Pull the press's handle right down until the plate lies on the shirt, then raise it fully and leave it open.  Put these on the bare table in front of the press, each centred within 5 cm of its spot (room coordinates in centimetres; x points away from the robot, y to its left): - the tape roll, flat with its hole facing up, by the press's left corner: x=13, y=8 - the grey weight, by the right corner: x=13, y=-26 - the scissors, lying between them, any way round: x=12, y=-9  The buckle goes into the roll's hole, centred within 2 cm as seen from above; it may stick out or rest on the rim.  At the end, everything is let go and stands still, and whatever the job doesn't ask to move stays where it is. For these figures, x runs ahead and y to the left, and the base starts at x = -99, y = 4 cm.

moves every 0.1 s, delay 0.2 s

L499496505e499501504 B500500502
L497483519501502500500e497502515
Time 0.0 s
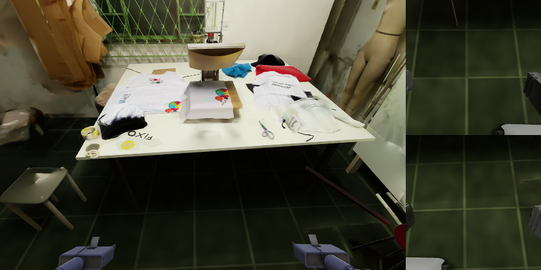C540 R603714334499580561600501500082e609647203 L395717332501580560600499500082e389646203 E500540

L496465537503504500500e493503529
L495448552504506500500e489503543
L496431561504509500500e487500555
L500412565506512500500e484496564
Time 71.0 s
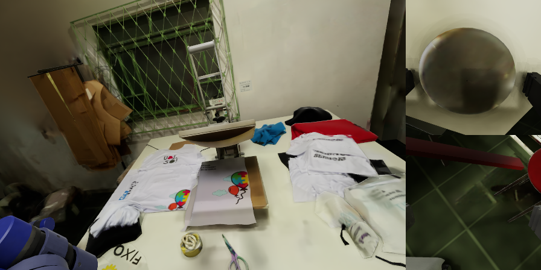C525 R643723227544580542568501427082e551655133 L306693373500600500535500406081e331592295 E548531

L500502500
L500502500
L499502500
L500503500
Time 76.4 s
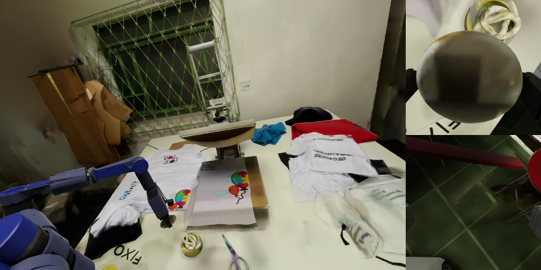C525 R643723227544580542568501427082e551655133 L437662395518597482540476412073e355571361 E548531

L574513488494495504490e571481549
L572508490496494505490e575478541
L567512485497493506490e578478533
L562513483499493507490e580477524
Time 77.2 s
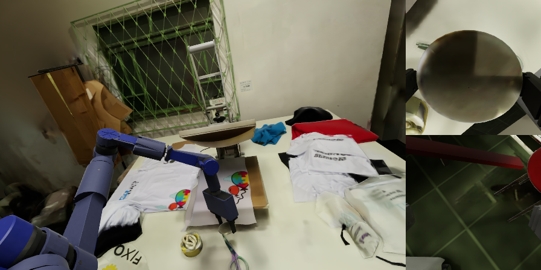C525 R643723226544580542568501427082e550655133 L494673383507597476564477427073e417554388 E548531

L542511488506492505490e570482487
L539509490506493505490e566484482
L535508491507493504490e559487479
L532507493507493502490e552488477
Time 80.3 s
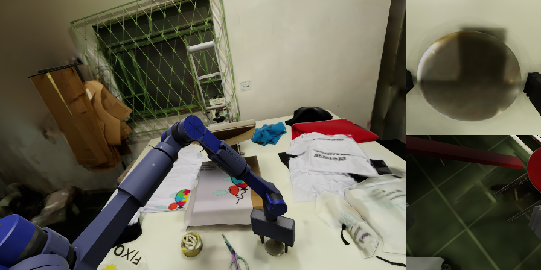C525 R643724226544580542568501427082e550655133 L530695375500600499584500446082e479549368 E548531

L500487500
L500474500
L496462497
L491454494
L480459486
L469467479
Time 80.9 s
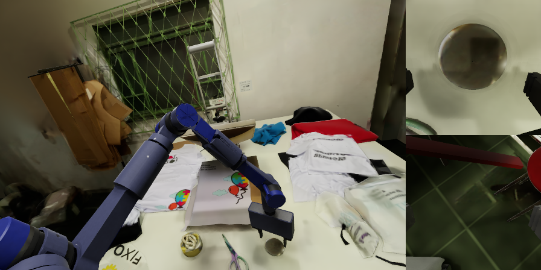C525 R643724226544580542568501427082e550655133 L527678372500600499584500446082e475537368 E548531

L482481488
L498494499
hold
hold
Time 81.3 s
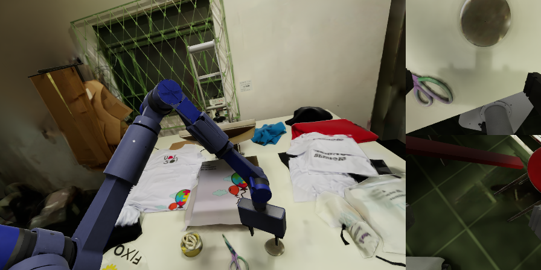C525 R643724226544580542568501427082e550655133 L521671368500600500584500446082e472526366 E548531

hold
hold
hold
hold
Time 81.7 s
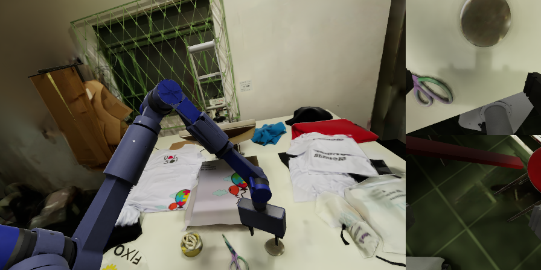C525 R643724226544580542568501427082e550655133 L521671368500600500584500446082e472526366 E548531

hold
hold
hold
hold
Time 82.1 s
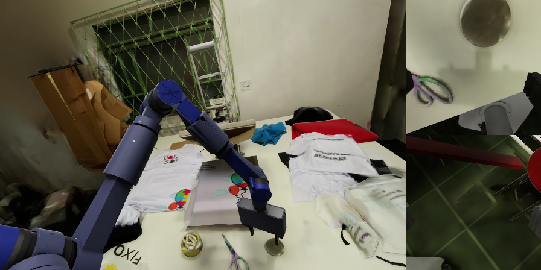C525 R643724226544580542568501427082e550655133 L521671368500600500584500446082e472526366 E548531

hold
hold
hold
hold
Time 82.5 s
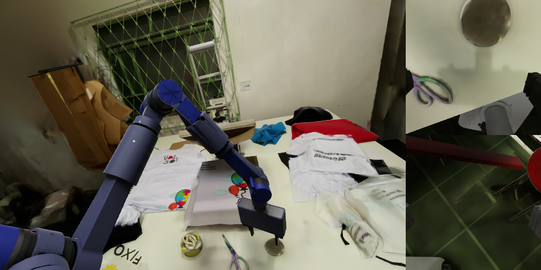C525 R643724226544580542568501427082e550655133 L521671368500600500584500446082e472526366 E548531

done
